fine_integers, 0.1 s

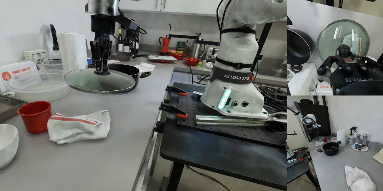R 443 110 201, 5 6 -100, -13 99 6, 46. Camera 181 562 352, 19 -87 -45, -96 -25 7
44312,10976,20068,-1996,30773,914,4565

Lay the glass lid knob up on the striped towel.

44157,18612,19551,-1467,29956,1552,570
